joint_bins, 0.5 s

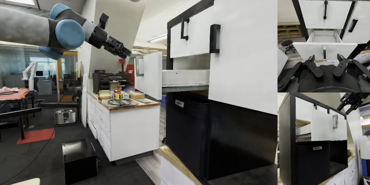R joints -168 -104 106 -151 -113 10, 513 148 547, 85 -22 -48, -22 -97 6, 85. Camera 239 -439 484, 49 86 -14, 87 -49 2

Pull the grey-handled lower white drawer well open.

128 128 128 128 128 128 255
